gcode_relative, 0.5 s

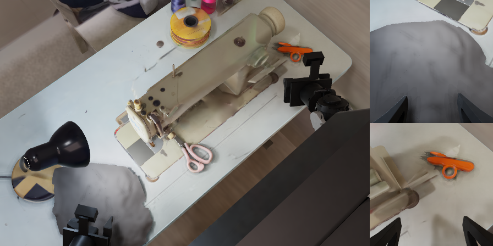R 334 -475 83, 63 -42 -65, -55 -84 1, 69. L 388 157 50, 45 -59 -67, -80 -61 0, 55. Camera 165 70 982, 28 -24 -93, -64 -77 0

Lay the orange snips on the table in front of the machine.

T1 G91 G1 X48.9 Y-70.2 Z-32.8 A0.5 B1.0 C-10.4 S61.5
T2 G91 G1 X-0.6 Y0.6 Z-1.4 A0.3 B0.5 C0.0 S55.7
